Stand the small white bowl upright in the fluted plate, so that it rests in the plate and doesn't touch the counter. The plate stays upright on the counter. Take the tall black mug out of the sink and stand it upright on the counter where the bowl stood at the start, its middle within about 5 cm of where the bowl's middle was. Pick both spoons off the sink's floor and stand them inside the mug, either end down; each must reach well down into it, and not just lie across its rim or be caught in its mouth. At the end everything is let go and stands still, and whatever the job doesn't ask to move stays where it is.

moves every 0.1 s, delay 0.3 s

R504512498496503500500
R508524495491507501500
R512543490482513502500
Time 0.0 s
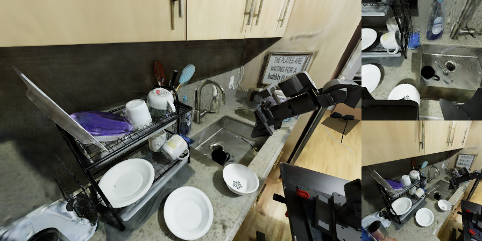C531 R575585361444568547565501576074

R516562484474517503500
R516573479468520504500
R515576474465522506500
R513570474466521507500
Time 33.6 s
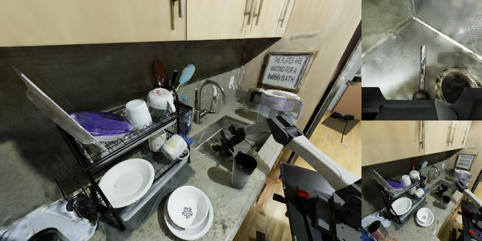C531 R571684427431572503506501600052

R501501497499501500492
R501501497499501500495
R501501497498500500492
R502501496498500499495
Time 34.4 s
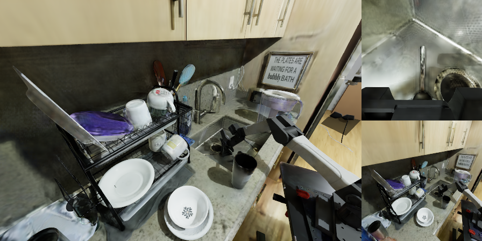C531 R571683427430571503506501600039

hold
hold
hold
hold
R501500502
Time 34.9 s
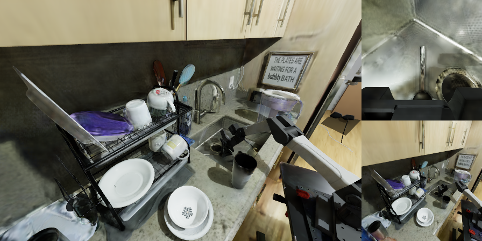C531 R571683426430571502505502600039

R501500502
R501500502
hold
hold
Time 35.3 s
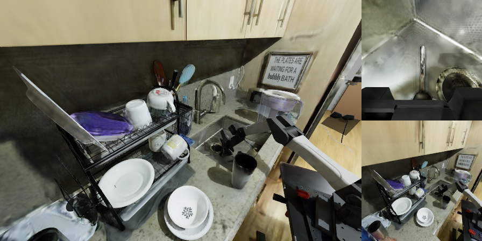C531 R571683426430571502506503600039

hold
R498485499
R496470497
R496448492506495496500
R494426491513491494500
R488406491522485493500
R481396489528479492500
R479399480528476490500
R483409473527476488500
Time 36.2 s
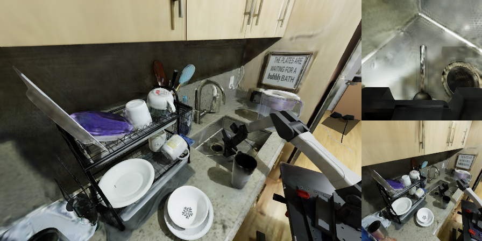C531 R575675421438578501504502600039

R487418468526476487500
R490421467525477486500
R489420467525477486500
R488417467525477487500
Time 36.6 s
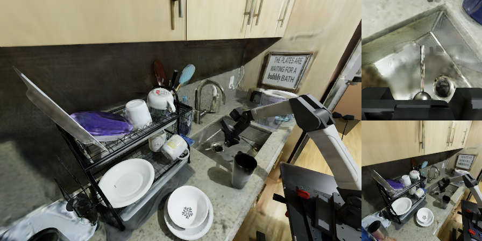C531 R571646414447585509481478596039

R488416465525477487500
R489417463525477487500
R489418462525477486500
R489419462525477486500
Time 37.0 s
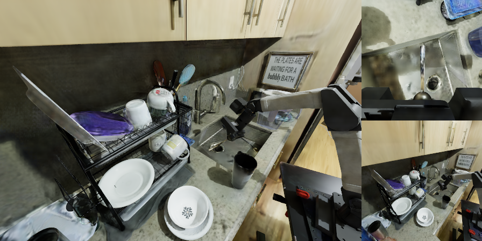C531 R569623402460590517455465582039

R488418463526476486500
R486412465527476488500
R487410460528475487500
R489411457528474486500
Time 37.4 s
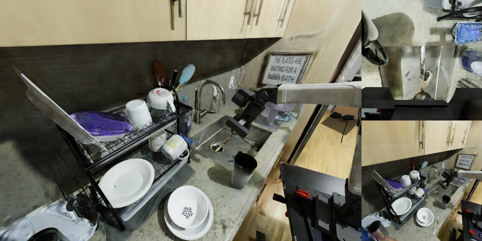C531 R567602387473593527430462561039

R491421450529472483500
R494429446529471481500
R497448447527473480500
R498462452525475481500
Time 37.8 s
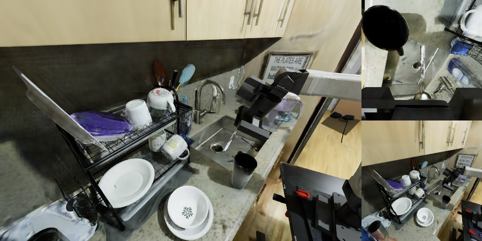C531 R564580372483589542410469529039

R500476464520482485500
R503488473516487487500
R504494485510493493500
R504494492505496498500
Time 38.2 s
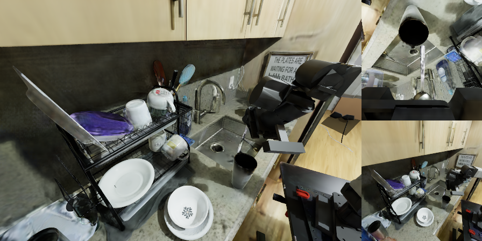C531 R562567354489580559401490494039

R504494495501497501500
R504495495500497502500
R503496494499497502500
R503496494498497502500
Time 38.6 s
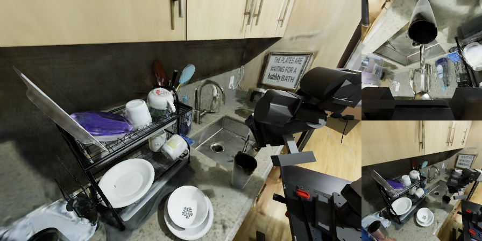C531 R562566351492573568401502487039

R501497494498498502500
R500500495498498502500
R499502496
R498503498
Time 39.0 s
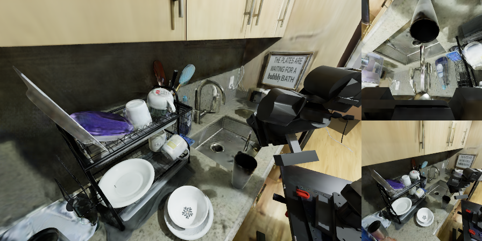C531 R563564350491572568401501486039

R498502499
R499501499
hold
hold
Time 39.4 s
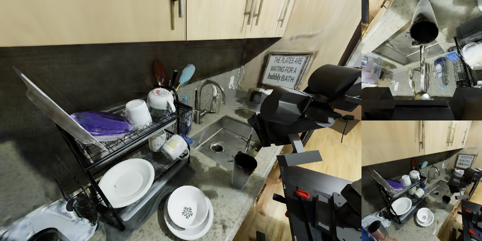C531 R563564349490573567401501484039

hold
R502507502497501501500
R504513504494502501500
R505531503493502501500
R504545503492502501500
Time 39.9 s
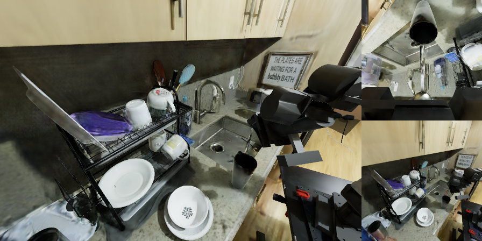C531 R563565349489574567401500484039

R505556503494502499500
R505560503496501498500
R506558502498501497500
R507555503499501497500
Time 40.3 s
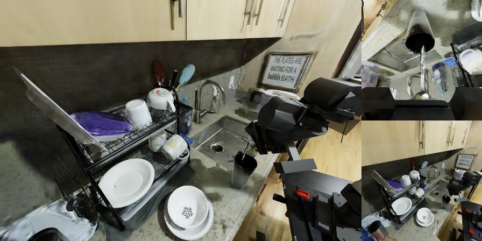C531 R562575348486577562401495484039

R505543503
R505535503
R503524503
R503521503
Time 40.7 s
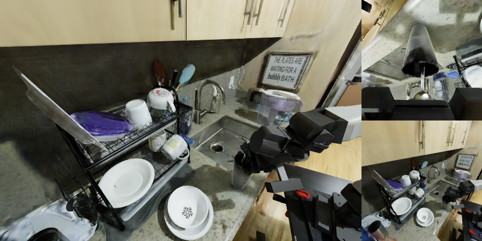C531 R562595348486579560401496484039

R502514503
R502511503
R502508503
R502508504
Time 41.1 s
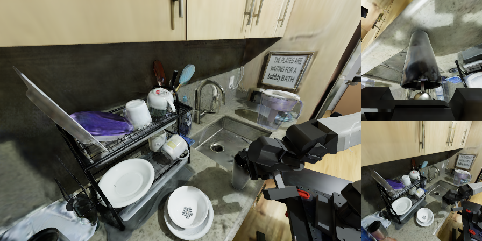C531 R563602348486579560401495484039

R502508504499501497500
R502508504
R502507503
R502506503
R501503502
R501501501
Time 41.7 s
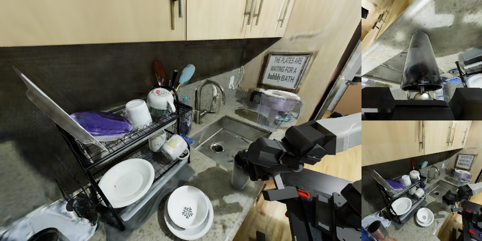C531 R563603348486579560401495484039

hold
hold
hold
R500500500500500500514
